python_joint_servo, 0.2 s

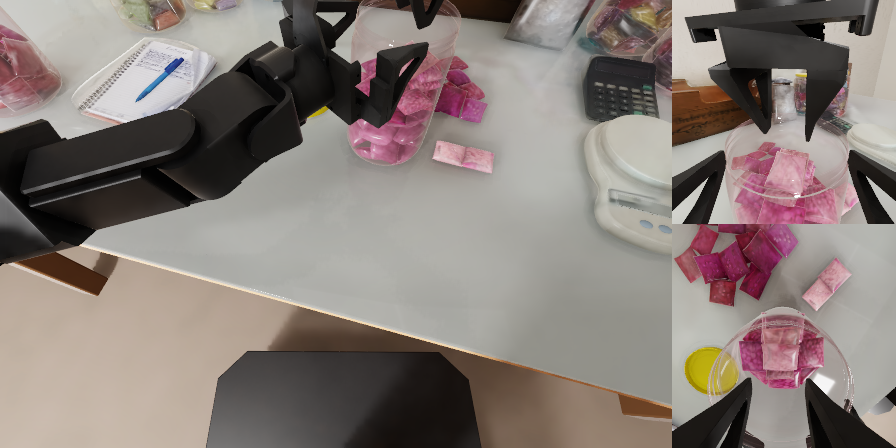R joints -118 13 120 -77 80 -57 -74, 572 -59 196, 7 -15 -99, -92 -38 -1, 41. L joints 53 -33 -72 121 54 30 -8, 543 -24 183, 65 -76 10, -76 -65 0, 97. Torso joints 180. Base. Camera 216 24 357, 49 0 -87, 0 -100 1
right.servo_j([-2.061, 0.224, 2.091, -1.336, 1.396, -0.998, -1.285])
right.gripper.move(0.041)
left.servo_j([0.926, -0.577, -1.264, 2.119, 0.950, 0.531, -0.136])
left.gripper.move(0.097)
torso.move(0.180)
base.move(0.000, 0.000, 0.000)

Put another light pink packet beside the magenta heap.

right.servo_j([-2.037, 0.224, 2.091, -1.336, 1.426, -0.986, -1.273])
left.gripper.move(0.095)
